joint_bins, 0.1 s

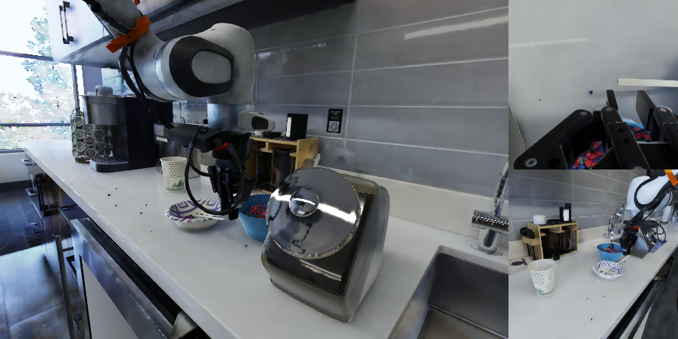R joints -3 -9 -19 -145 -3 138 2, 420 -160 75, 1 0 -100, 36 93 1, 26. Camera -6 -442 280, 86 46 -22, 48 -88 3

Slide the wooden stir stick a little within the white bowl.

128 129 128 127 128 130 130 77
